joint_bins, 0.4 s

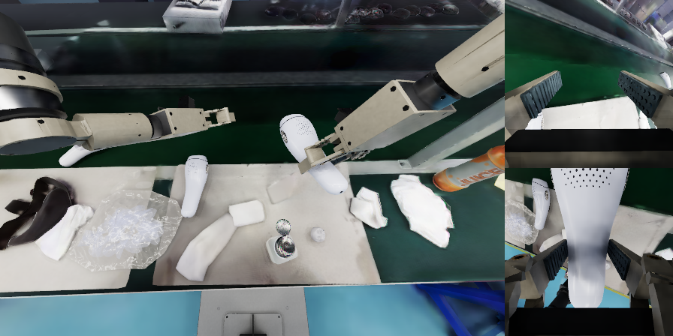R joints 88 100 100 73 20 58 -12, 538 -125 230, 6 30 -95, 29 -92 -27, 52. L joints -99 98 65 -100 55 3 99, 689 81 191, 64 -43 -63, -14 -88 45, 74. Base. Head 0 63. Camera 383 0 526, 45 0 -89, -1 -100 0

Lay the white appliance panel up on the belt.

135 137 126 93 136 168 174 38 128 128 128 128 128 128 128 253 128 128 128 128 128
